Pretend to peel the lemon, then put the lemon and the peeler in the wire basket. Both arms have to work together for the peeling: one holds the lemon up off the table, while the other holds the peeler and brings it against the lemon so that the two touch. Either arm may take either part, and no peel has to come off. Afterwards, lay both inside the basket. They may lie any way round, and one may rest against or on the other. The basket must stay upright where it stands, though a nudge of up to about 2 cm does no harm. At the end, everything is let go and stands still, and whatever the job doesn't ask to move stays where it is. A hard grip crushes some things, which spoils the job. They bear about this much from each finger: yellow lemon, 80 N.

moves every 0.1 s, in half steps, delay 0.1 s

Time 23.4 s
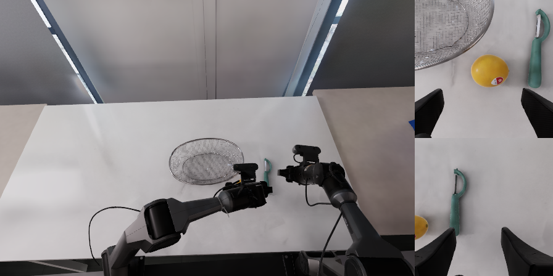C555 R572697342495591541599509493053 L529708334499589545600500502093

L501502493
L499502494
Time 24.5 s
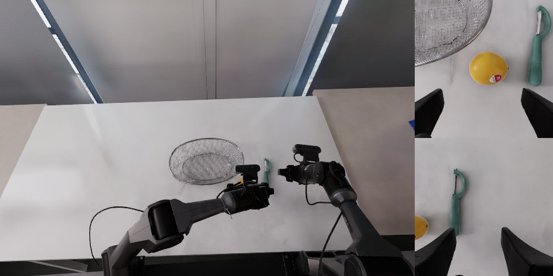C555 R573696343495591540599509492053 L530709334497589545600502502093

R510486515491500500500 L510550540
R507490510492500502500 L507548539
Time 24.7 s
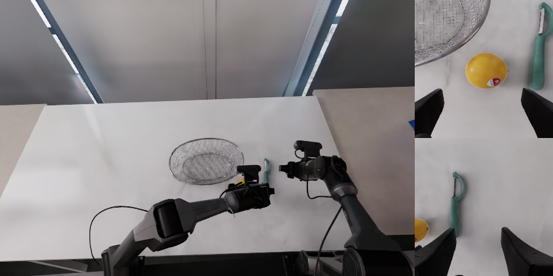C555 R574695345495592538599509492053 L531713336496590544600503503093

R505496504 L505530531
L505524527
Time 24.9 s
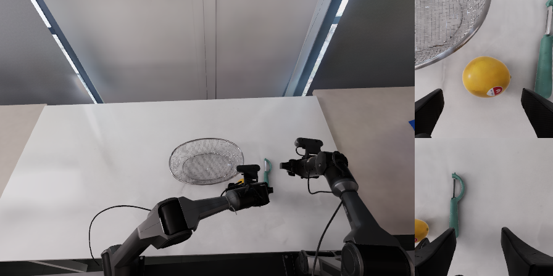C555 R574694346494593536599509492053 L531718338495590544600504503093

L506520524
L503520523
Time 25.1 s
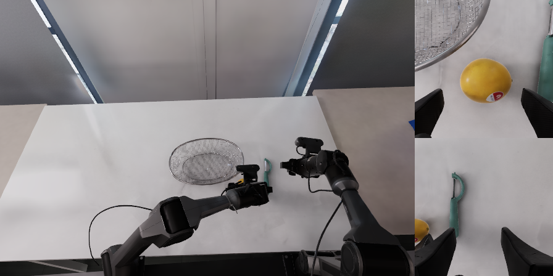C555 R575694346494593536599510492053 L531720339495590544600504503093

L502518521
L502514521
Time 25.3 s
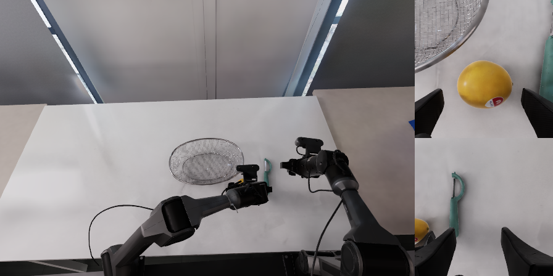C555 R575694346494593536599510492053 L532722340496590544600503503093

L501514520
L499514519
